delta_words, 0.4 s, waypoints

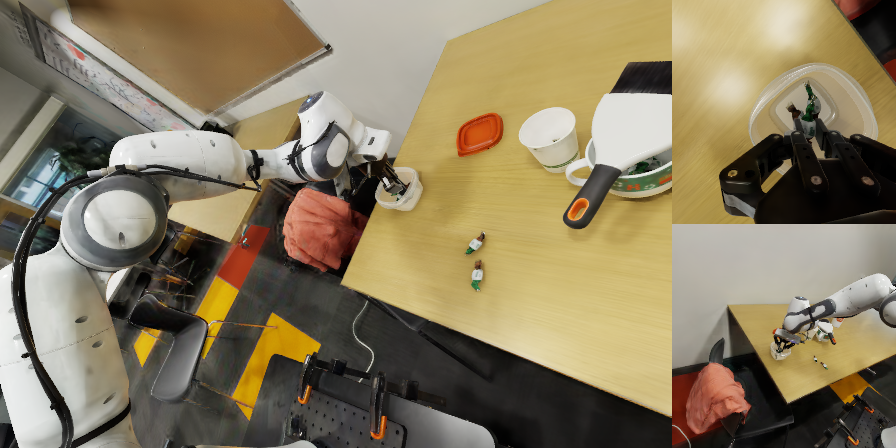R -300 586 603, -2 100 0, -17 -1 98, 20. Camera 636, -54 59 61, 74 67 0

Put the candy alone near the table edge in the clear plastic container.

R right 4 down 4 away 2 tipright 1 close 20
